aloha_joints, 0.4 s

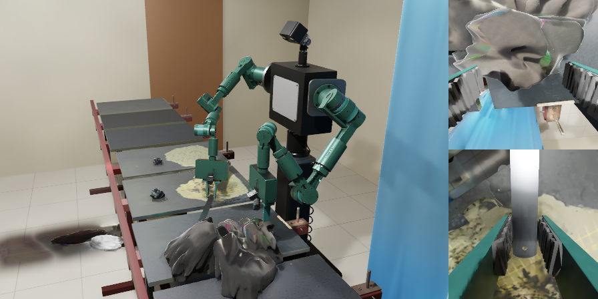R joints -33 102 32 -42 41 72 0, 417 51 15, 12 21 -97, 87 -50 0, 27. L joints 50 71 -83 -109 -36 143 -37, 358 462 127, 0 -1 -100, -4 -100 1, 80. Camera 949 1673 863, -32 -88 -34, -94 35 0
[0.877, 1.239, -1.442, -1.897, -0.624, 2.493, -0.639, 1.00, -0.583, 1.777, 0.550, -0.731, 0.719, 1.261, 0.000, 0.33]

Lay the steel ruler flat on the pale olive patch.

[0.877, 1.239, -1.442, -1.897, -0.624, 2.493, -0.639, 1.00, -0.568, 1.764, 0.545, -0.786, 0.730, 1.305, 0.029, 0.26]
